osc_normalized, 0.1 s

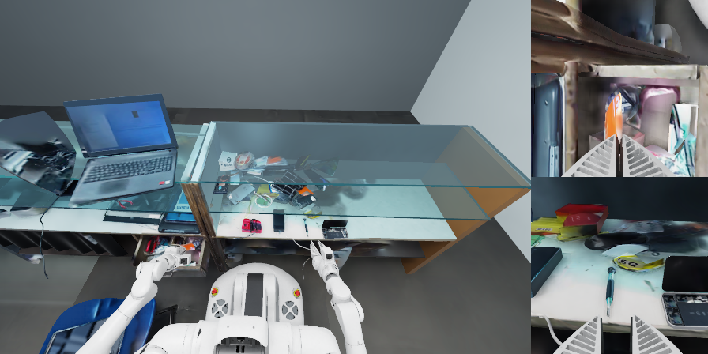R 455 -319 476, 88 9 -48, 10 -99 1, 26. L 431 388 416, 60 0 -80, -80 -1 -60, 2. Camera -73 -58 1569, 68 1 -74, 1 -100 0

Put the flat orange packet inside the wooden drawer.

[0.000, 0.000, 0.000, 0.000, 0.000, 0.000, 0.53, 0.023, 0.004, -0.121, -0.065, 0.052, -0.017, 1.00]
